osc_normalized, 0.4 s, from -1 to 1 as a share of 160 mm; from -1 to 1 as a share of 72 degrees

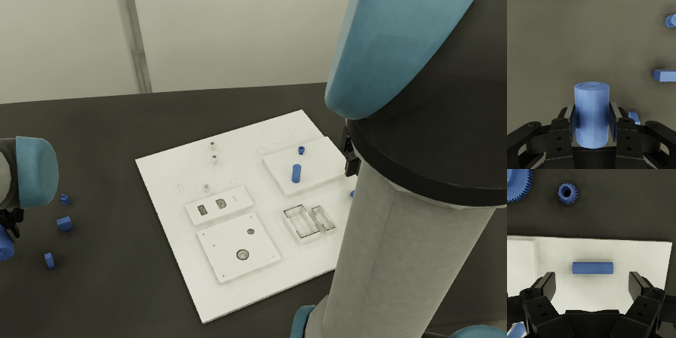R 399 -277 59, 0 0 -100, -95 -30 0, 72. L 384 337 72, 1 -3 -100, 24 -97 3, 31. Camera -127 22 700, 68 -13 -72, -17 -98 1

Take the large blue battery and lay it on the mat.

[0.003, 0.012, -0.031, 0.005, 0.002, -0.002, -0.70, -0.012, 0.039, -0.135, 0.006, 0.000, 0.008, 0.54]
